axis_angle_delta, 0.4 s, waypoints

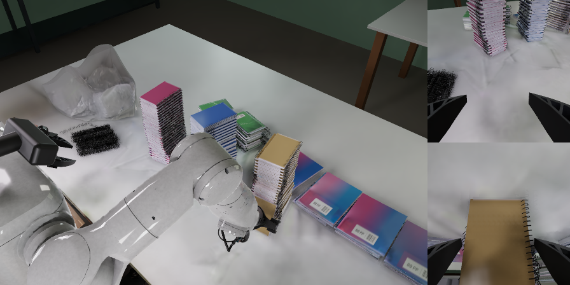R 559 -197 75, 63 14 -77, -22 98 0, 89. L 258 408 154, 75 -33 -58, -40 -92 0, 90. Camera -70 -608 1038, 54 52 -66, 70 -72 -1

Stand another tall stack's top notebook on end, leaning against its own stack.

right position: -3.9 0.1 2.6; rotation: 0.72 0.15 -0.68 13.2; gripper: 9.0
